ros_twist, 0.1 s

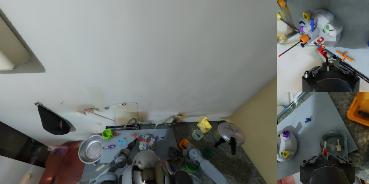R 244 -320 115, 28 32 -90, -40 -82 -41, 12. L 380 46 171, 74 -43 -51, 0 76 -65, 6. Camera -41 38 1313, 70 -3 -72, -5 -100 -1

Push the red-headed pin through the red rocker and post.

right_twist: {linear: {x: 0.000, y: 0.000, z: 0.000}, angular: {x: 0.00, y: 0.00, z: 0.00}}
right_gripper: {position: 0.000}
left_twist: {linear: {x: 0.016, y: -0.051, z: 0.023}, angular: {x: 0.06, y: -0.25, z: -0.04}}
left_gripper: {position: 0.000}
